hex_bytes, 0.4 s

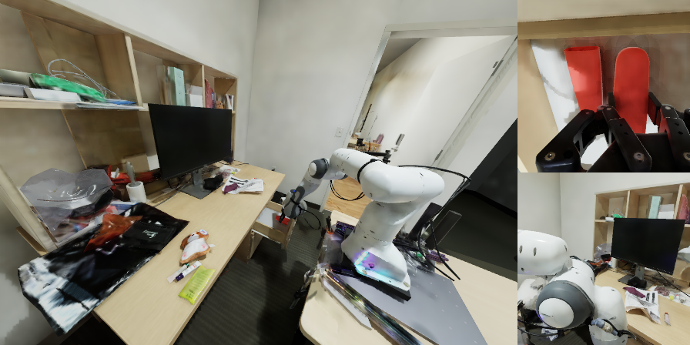R 302 874 974, -8 98 19, -48 13 -87, 40. Camera 554, 5 42 91, 99 -12 0

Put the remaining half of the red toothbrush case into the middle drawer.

8068008038117FD7F55E9
